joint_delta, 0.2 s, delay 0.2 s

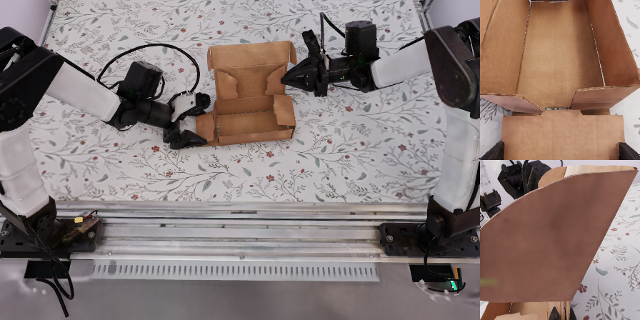R joints 19 125 63 29 -75 -17, 361 -101 101, -10 98 -14, 97 7 -24, 6. L joints -32 112 42 20 41 36, 273 97 18, 7 -82 -57, -100 -9 1, 80. Camera -179 13 750, 45 -1 -90, 1 -100 2

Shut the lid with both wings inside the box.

R495517525446465572499 L500500500500500500490
